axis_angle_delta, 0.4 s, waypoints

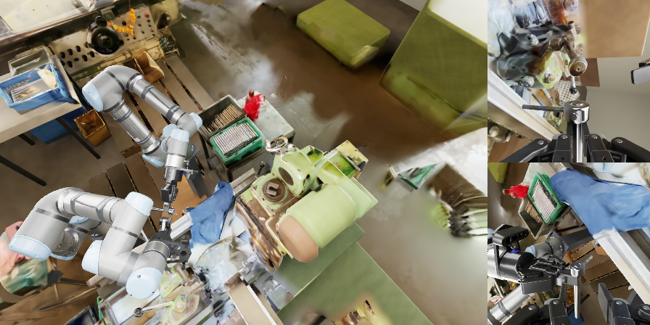R 478 -53 653, -49 43 -75, 41 -65 -64, 39. L 391 -14 570, 50 -79 -35, 17 -30 94, 13. Camera 836 -38 1599, -31 33 -89, 75 66 -1

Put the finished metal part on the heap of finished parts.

right position: -1.8 1.3 -2.6; rotation: 0.55 -0.83 0.08 0.4; gripper: 3.9
left position: 0.0 0.0 0.0; rotation: 0.16 -0.99 0.05 0.1; gripper: 0.0
